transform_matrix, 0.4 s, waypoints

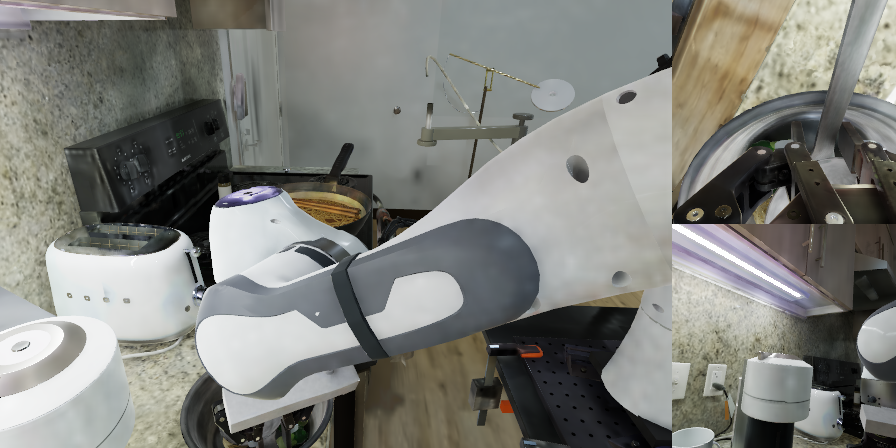R 563 116 4, -1 4 -100, 89 45 0, 32. Camera 462 489 491, 4 -91 -41, -100 -5 0
matrix: -0.448 0.894 -0.014 0.563 0.893 0.448 0.036 0.116 0.038 0.003 -0.999 0.004; gripper: 0.032

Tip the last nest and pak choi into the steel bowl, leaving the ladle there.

matrix: -0.453 0.891 -0.013 0.561 0.890 0.454 0.039 0.120 0.041 0.006 -0.999 0.028
